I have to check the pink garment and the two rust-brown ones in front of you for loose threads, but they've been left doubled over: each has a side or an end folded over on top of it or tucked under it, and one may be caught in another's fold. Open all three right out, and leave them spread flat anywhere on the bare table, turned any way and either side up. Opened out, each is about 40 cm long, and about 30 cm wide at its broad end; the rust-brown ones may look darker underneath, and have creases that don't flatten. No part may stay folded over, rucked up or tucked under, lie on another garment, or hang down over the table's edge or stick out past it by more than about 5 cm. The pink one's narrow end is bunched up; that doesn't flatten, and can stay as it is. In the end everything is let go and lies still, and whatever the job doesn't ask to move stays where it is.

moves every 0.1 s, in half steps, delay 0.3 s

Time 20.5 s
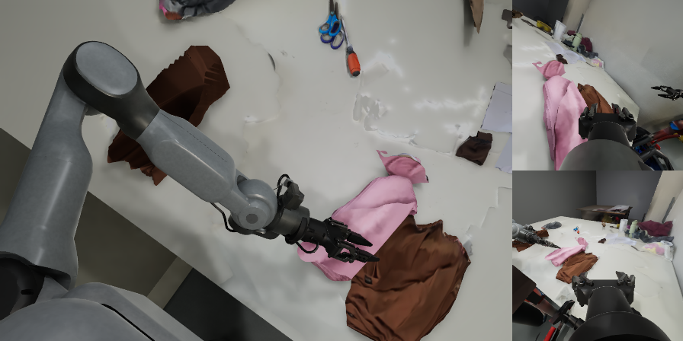C568 R627682212507559580600499492090e538656120 L562708290590537479507438422047e430632345

L476498507493494500512
L473498510491494501509
L472500505490494503500e476490500
L471500508491494504500e476490500
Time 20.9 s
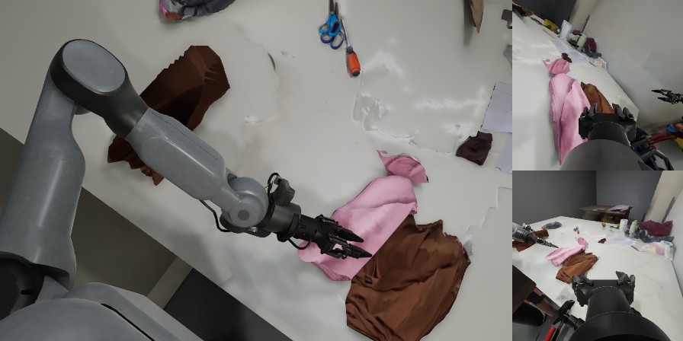C568 R627682212507559580600499492090e538656120 L557708292591538481511435425053e425632345

L471498508492494503500
L474498509491492501500
L473502507491492501500
L473506507492494503500
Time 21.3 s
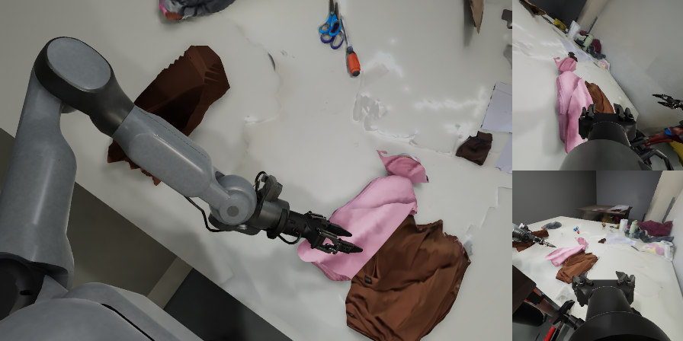C568 R627682212507559580600499492090e538656120 L552708295591538483516431430059e419631345

L473506507490494503500
L473504507490492503500
L470506506491492504500
L472506505491494501500
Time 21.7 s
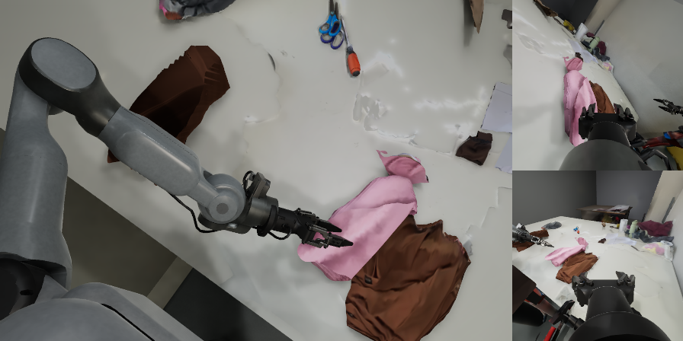C568 R627682212507559580600499492090e538656120 L547708298591538486521427435059e412631345

L478506503493496500500
L478508503492494503500e486492498
L476506505491492504500e483492497
L473506507491492501500
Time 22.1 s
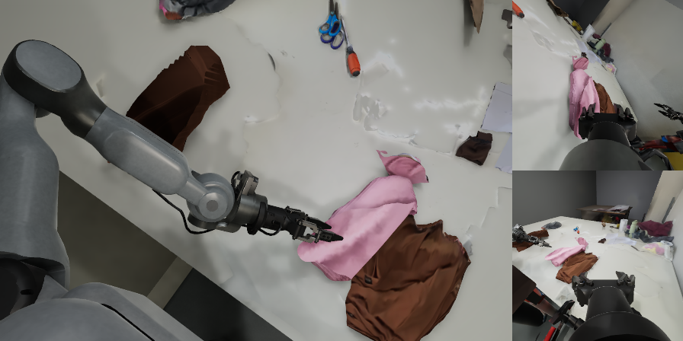C568 R627682212507559580600499492090e538656120 L542709300591539489525424441059e406632344

L473508507491492501500
L473510504490494503500
L478508503491494501500
L479508505492494503500
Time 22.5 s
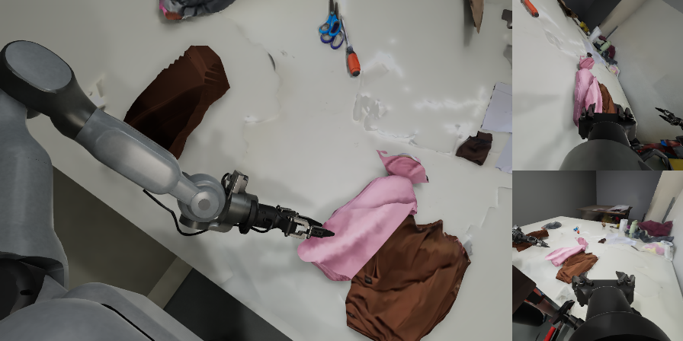C568 R627682212507559580600499492090e538656120 L537710302591540492530421447059e402632343

L487504499e497492500
L489502498496498501500e497490500
L486502500496498501500
L484504502496496501500
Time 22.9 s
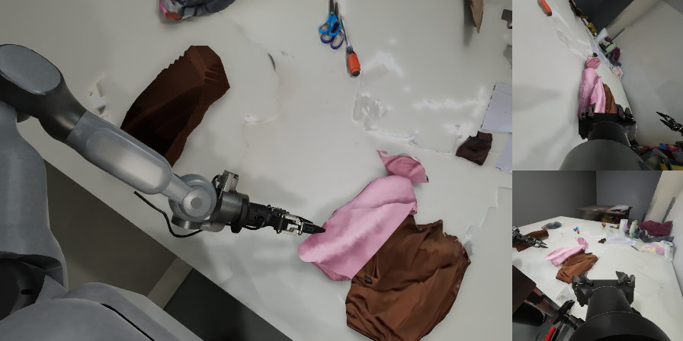C568 R627682212507559580600499492090e538656120 L533712304591541494534419453059e398632342

L487504502496496501500
L487504499496496501500
L488504501496498501500
L489502498496498501500
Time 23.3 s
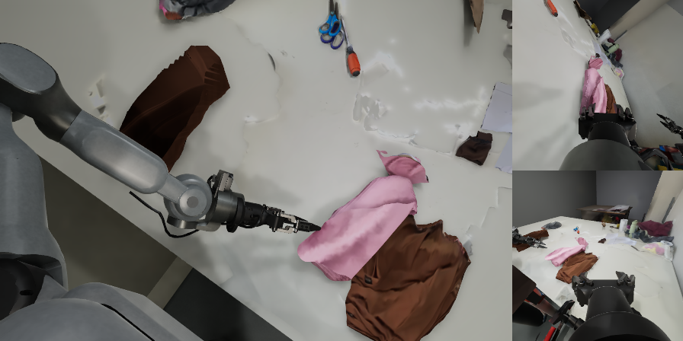C568 R627682212507559580600499492090e538656120 L531713305591541495535418456059e396631342

L490504500496498501500
L490504500496498501500
L490504500497498502500e497492500
L490504500497498502500e500492500
